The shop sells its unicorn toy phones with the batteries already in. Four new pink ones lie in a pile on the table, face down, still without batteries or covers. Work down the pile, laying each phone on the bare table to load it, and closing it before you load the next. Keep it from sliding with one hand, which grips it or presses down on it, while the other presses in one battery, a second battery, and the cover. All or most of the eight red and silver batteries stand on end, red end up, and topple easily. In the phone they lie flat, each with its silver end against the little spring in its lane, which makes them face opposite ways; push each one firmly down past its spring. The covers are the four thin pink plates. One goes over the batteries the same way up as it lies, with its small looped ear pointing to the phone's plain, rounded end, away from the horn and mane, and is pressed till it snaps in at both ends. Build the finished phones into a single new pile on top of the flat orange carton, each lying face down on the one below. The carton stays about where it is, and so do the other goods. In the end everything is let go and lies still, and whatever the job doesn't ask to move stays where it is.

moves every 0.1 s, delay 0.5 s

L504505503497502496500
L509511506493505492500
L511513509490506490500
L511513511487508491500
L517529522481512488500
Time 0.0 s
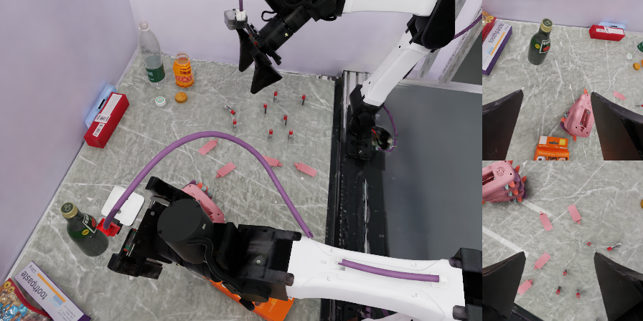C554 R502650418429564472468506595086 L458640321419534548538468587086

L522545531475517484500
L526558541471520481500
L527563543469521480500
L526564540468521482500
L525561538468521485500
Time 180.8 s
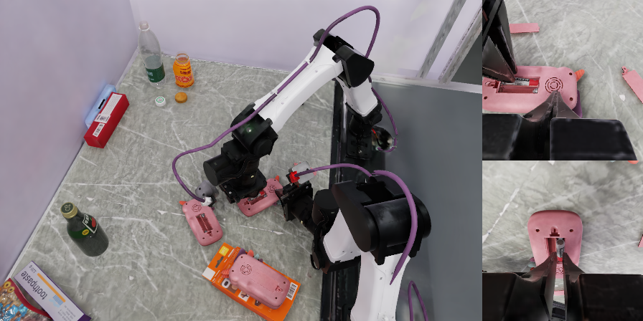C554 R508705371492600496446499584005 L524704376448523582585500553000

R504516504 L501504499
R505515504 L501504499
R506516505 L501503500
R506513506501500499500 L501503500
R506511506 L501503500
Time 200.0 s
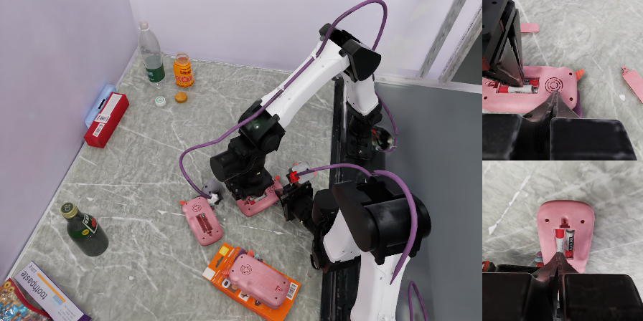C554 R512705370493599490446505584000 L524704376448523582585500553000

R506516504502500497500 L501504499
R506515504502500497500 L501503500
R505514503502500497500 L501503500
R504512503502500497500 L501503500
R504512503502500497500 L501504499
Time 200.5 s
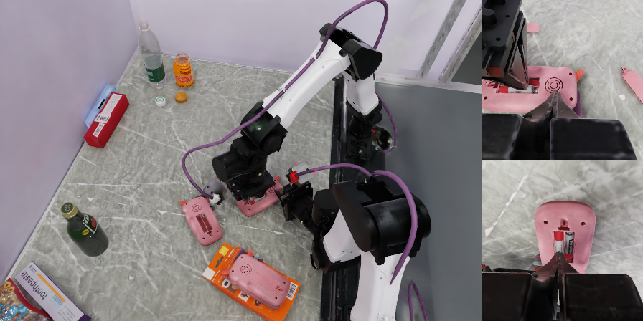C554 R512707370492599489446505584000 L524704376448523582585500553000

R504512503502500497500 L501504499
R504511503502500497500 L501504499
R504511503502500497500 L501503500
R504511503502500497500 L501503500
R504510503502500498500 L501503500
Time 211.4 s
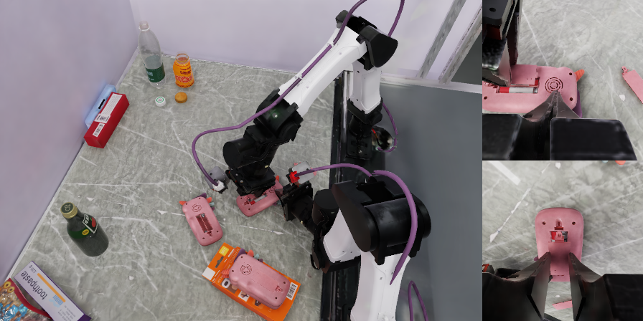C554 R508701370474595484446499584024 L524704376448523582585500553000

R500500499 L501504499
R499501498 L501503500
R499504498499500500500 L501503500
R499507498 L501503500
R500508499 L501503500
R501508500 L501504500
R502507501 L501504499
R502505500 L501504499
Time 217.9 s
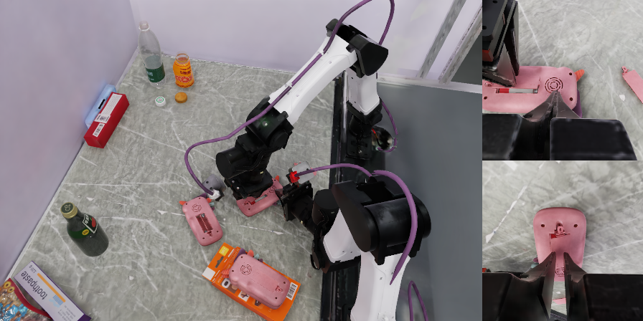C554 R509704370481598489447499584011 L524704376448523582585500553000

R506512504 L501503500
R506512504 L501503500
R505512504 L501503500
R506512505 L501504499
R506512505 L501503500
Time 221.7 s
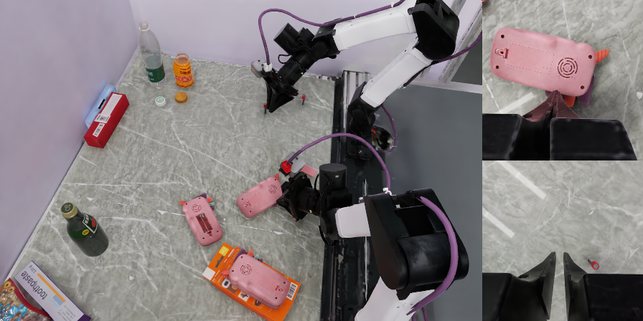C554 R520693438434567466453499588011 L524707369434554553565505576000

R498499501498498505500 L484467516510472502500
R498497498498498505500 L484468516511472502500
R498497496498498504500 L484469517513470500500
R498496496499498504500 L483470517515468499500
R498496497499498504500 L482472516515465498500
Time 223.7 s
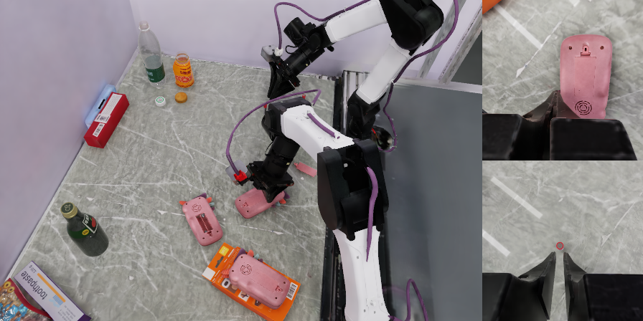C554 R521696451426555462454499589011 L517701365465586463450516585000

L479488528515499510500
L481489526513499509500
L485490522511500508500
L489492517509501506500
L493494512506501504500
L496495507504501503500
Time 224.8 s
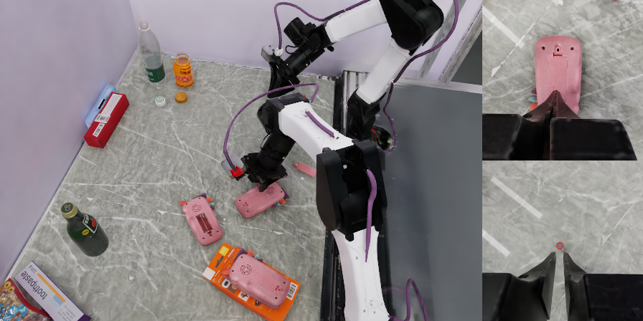C554 R521696451426555462454499589011 L513699372460587473447502585000

L503503496
L502503497
L502502498
L502501499
L502501499
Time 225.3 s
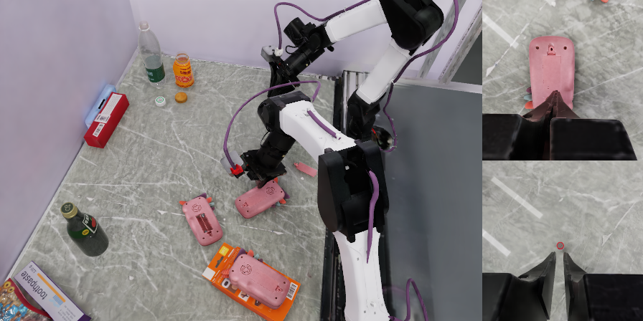C554 R521697451426555462454499589011 L512697373458587475447499585000

L502501499
L501503500500500499540
L500505501501500500540
L499509501501500500540
L498513501502500500540
L497514503503500500540
L496515504503500500530
L495514505503500501508
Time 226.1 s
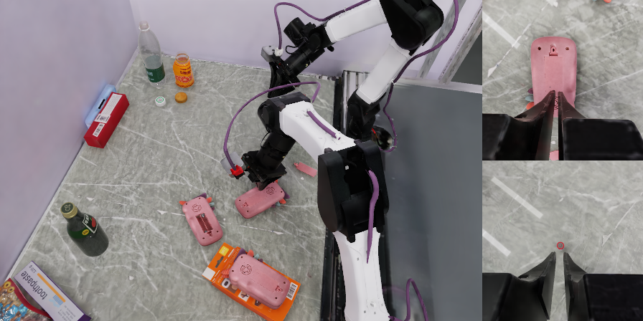C554 R521697451426555462454499589011 L512698373458587474447500585022

L495515505503500501500
L496517503
L496517503
L496515503501499500500
L496513503
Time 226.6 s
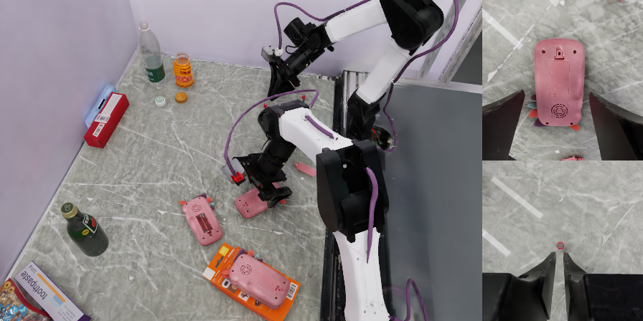C554 R521696451426555462454499589011 L513702371459587473448501585084

L497512502
L497513500499500499500
L497512500
L497511500
L497511500
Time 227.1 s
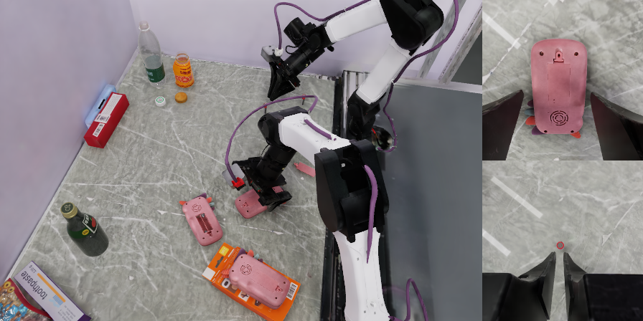C554 R521697451426556462454499589011 L513706371458587474448500585085

L497511500
L497511500
L498510500
L498509500
L500505501
L500501501
L501498501
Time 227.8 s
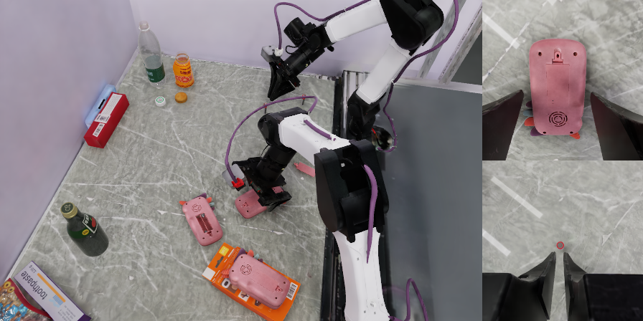C554 R521697451426556462454499589011 L512707371458587475448500585085

L501498501
hold
hold
hold
hold
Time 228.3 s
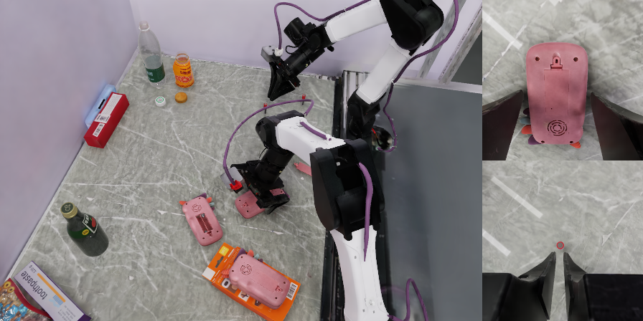C554 R521697451426556462454499589011 L512710371459587473448502585085

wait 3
L500498501501499500460
L500498501501499500460
L501498501501500500460
L500499500501500500460
L500499500501500500460
L500499500500500500460
L501493499
L501488498499502499490
L498478498500509500490
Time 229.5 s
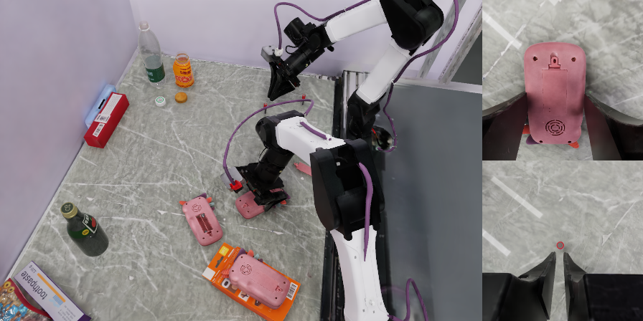C554 R521697451426556462454499589011 L512710371459587473448501585067

L495469499501517500490
L492458483501534501490
L489452467501547502490
L491452446500554502490
L490453443500557502490
L493460443501557501490
L496467444500556500490
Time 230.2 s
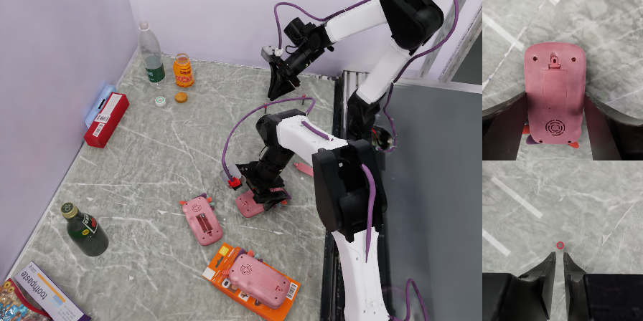C554 R521697451426556462454499589011 L512707370458588476455503589067

L495474446501553502490
L493477449502551504490
L491490461504538505490
L489500473504527505490
L490512487503518504490
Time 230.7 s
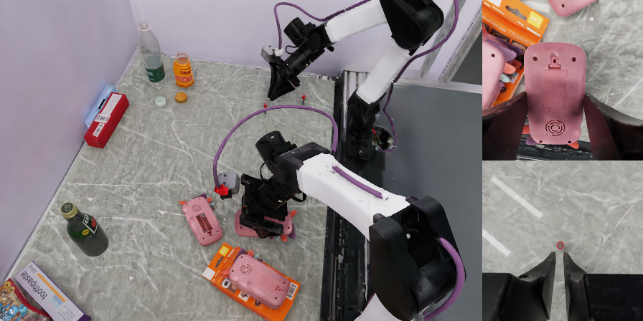C554 R521697451426556462454499589011 L511689343454589501509504600067

L491517495503513503490
L492513500503509503490
L492507503504505503490
L491500507505504504490
L491498509505503504490
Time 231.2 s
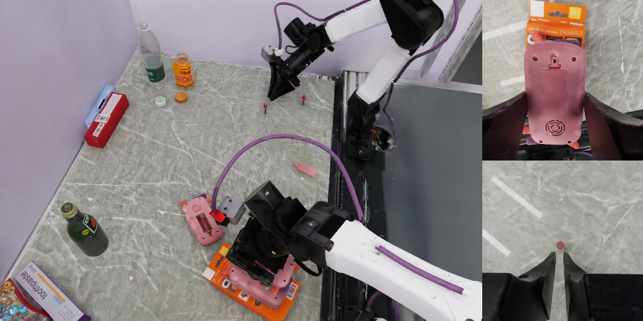C554 R521697451426556462454499589011 L509684319458589520546502589067

L491497509505502504490
L491497509504502504490
L491497509504502504490
L491497509504502504490
L492498508504502504490
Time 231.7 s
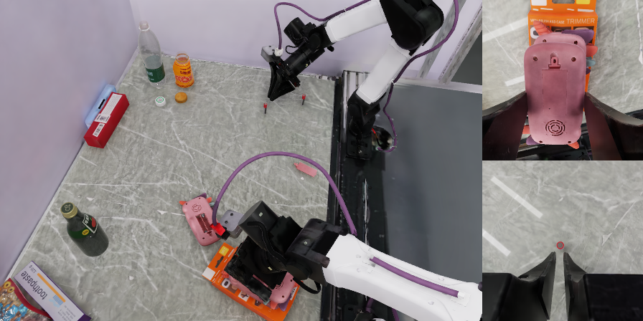C554 R521697451426556462454499589011 L510689315462590521552502585067

L495499505503501502490
L497499503
L498499501
hold
hold
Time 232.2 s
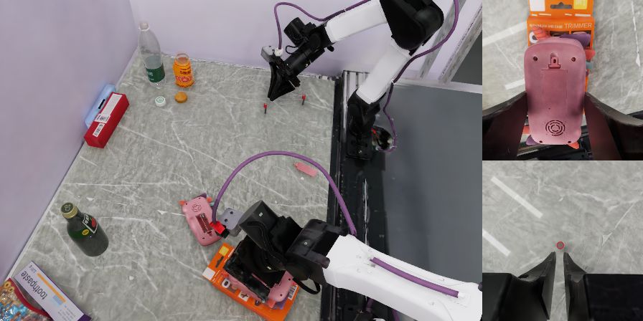C554 R521697451426556462454499589011 L509689316460589523553502585067

hold
hold
L499500501
L498501502500500501490
L498504502
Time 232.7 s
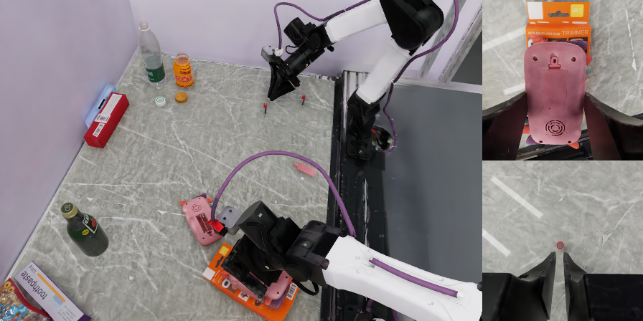C554 R521697451426556462454499589011 L508689317459588526554500584067

L498507502
L500510500
L501512499
L502510499
L501508499499500499490
L501506499
L501505499
L501504499
L501504499
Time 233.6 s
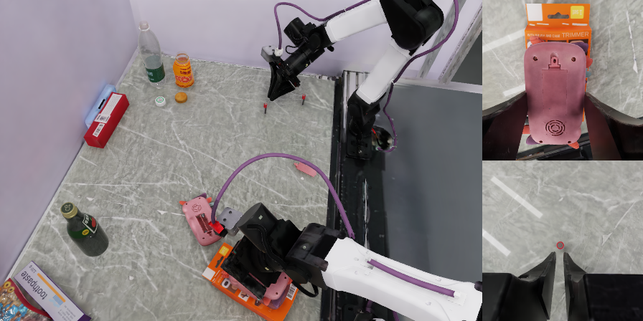C554 R521697451426556462454499589011 L507690318458587526554500584067

L501504499
L501504499
L501503499
hold
hold
hold
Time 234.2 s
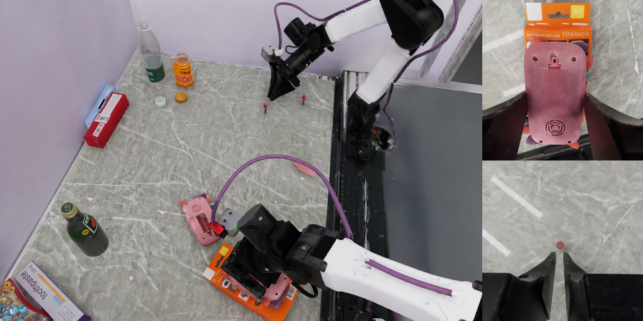C554 R521697451426556462454499589011 L507691318458587526554500584067

L500500500499500500519
L500500500499500500519
L500500500499500500519
hold
hold
hold
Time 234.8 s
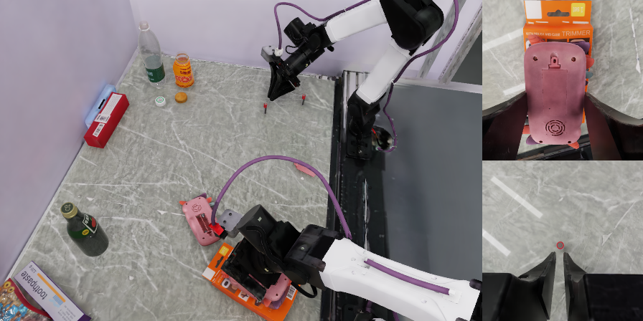C554 R521697451426556462454499589011 L508692317459587526554500584067

hold
L503497498499500498500
L506494496498500497500
L506484495498499496500
L505473497498500497500
L500465501
L499464503500501500500
L497474506501503501500
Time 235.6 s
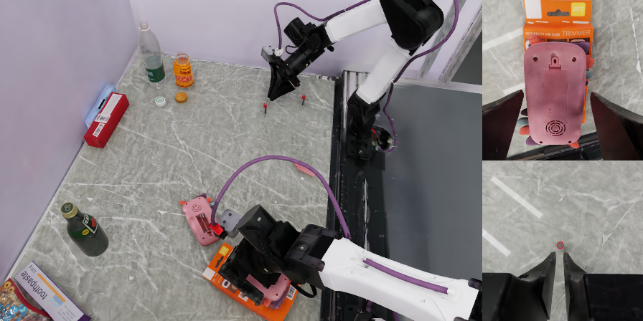C554 R521697451426556462454499589011 L508692317459588525554500584085

L495483509501506501500
L485497524500514500500
L473504540499521500500
L463512556499526498500
L457515564500528499500
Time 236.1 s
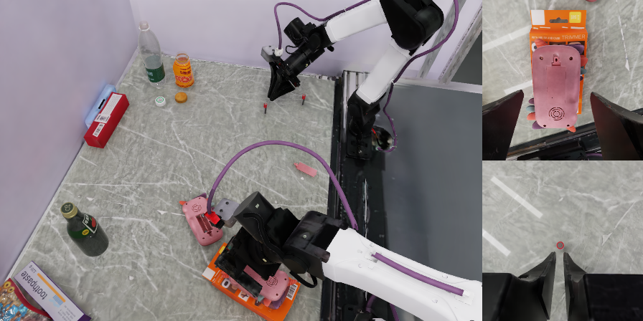C554 R521697451426556462454499589011 L506682319459587526554500584085

L455516566501527499500
L455518565501525500500
L460519560501523499500
L464519555501520499500
L474513542502516499500
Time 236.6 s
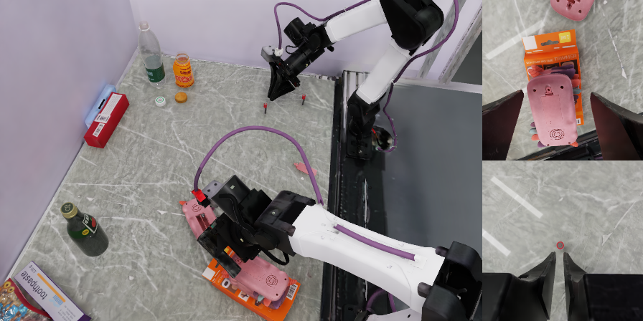C554 R521697451426556462454499589011 L498685328467590528567502574085

L482508531502511499500
L492502519502508499500
L496499514502505499500
L501497509502504498500
L503497507502503498500
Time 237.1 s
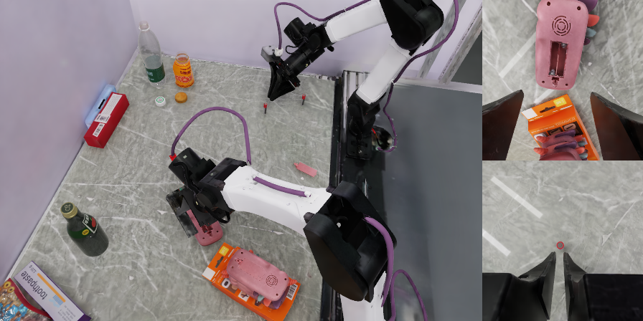C554 R521697451426556462454499589011 L480696351477592532584502554085

L505497505502503498500
L505497505501502498500
L505497504501502498500
L505497504501502498500
L504497503501502498500
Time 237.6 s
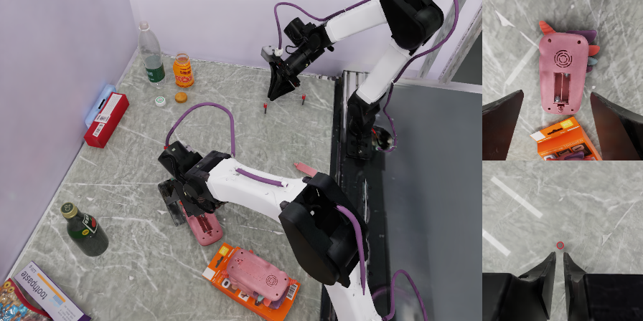C554 R521697451426556462454499589011 L475698356478591534587503548085

L503498502
L503499501
L502500500
hold
hold
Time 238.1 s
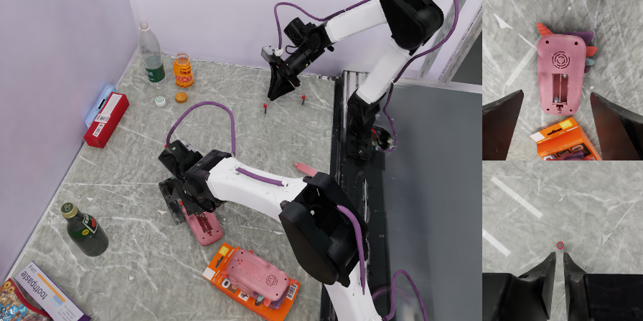C554 R521697451426556462454499589011 L475698357479591535588502547085

hold
hold
L497503502501500501500
L495505504502500502500
L495512504502500502500
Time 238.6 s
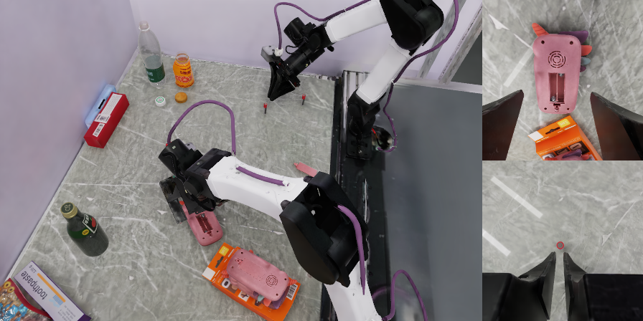C554 R521697451426556462454499589011 L476698357481591536589501546085

L494519505503500503500
L496525503
L500529500501500501500
L500527499500500500500
L500522499
L501516499500500500500
L502513498
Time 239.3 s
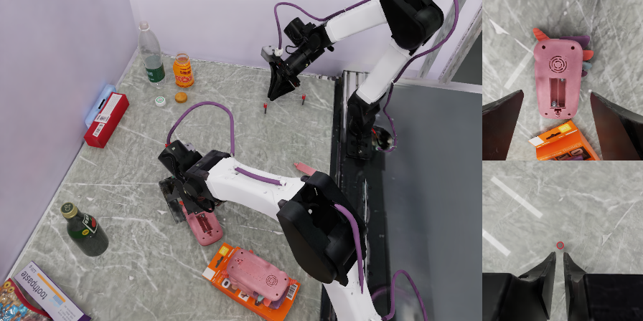C554 R521697451426556462454499589011 L475700358480591537589501546085

L501509498
L501508498
L502507498
L502507498
L502506498
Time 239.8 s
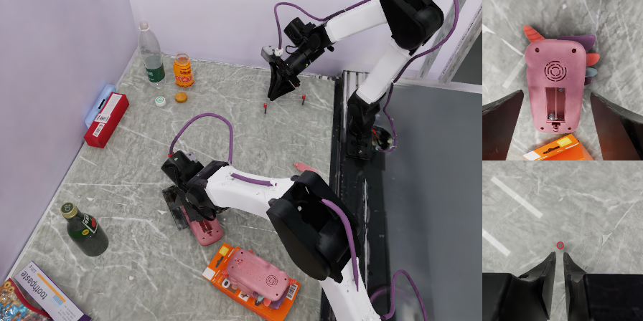C554 R521697451426556462454499589011 L476708358481591536589500546085

L501506498
L501504499
hold
hold
hold
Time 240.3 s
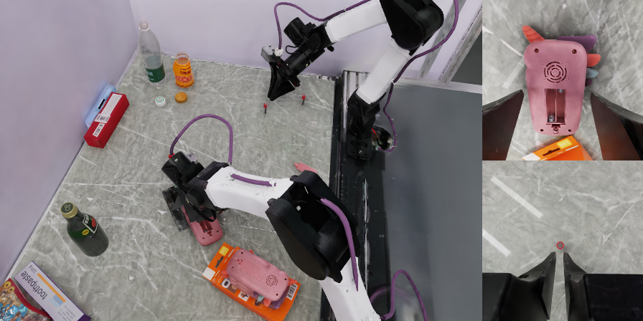C554 R521697451426556462454499589011 L476708358481591536589501546085

hold
hold
hold
L501500499500500499460
L501500499500500499460
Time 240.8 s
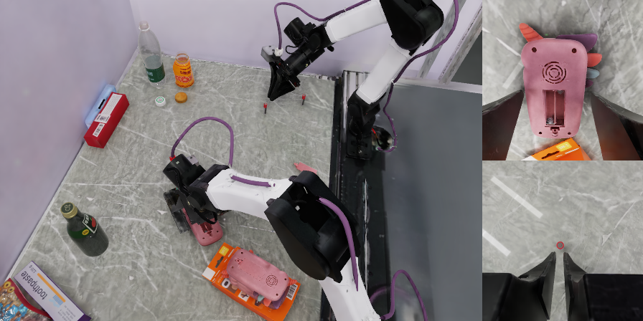C554 R521697451426556462454499589011 L476710358481591536589501546085

L500500499500500499460
L501500499499500500460
L501500500499500500460
L501500500499500500460
L502495497499500499490
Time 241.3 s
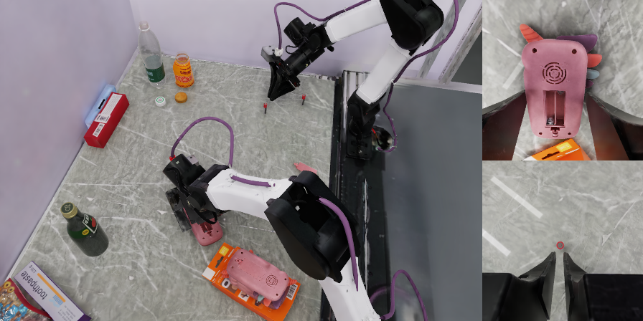C554 R521697451426556462454499589011 L476710358481591536589501546071

L504490496498500498490
L508485498498505498490
L512480501498509499490
L522479507500526500490
L531478514502541501490
L540477519503550501490
L545476522504554501490
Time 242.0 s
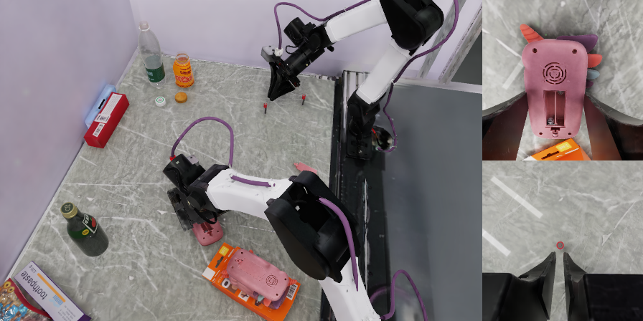C554 R521697451426556462454499589011 L477710357481591536589500546067

L546475522504554502490
L545475522505554502490
L544476521505553501490
L543478520505553501490
L544483518505553500490
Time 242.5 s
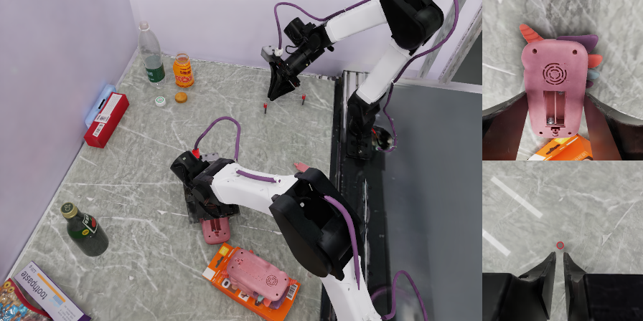C554 R521697451426556462454499589011 L486709359497593537599498512067

L546490515503553499490
L542498515501548498490
L536502516501543498490
L524506514501526498490
L514507511501511498490
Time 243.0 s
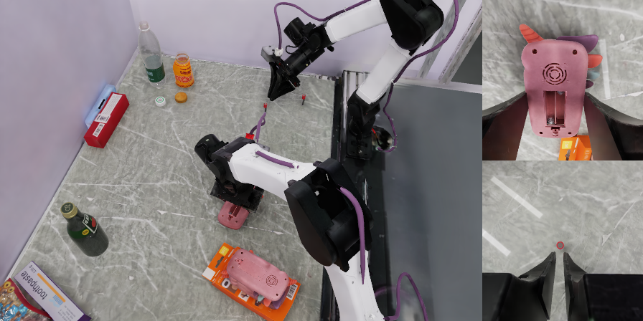C554 R521697451426556462454499589011 L501705367520592534587500450067

L508509504501503498490
L504510501
L505510498499500497490
L506509496498500497490
L505505497499500497490
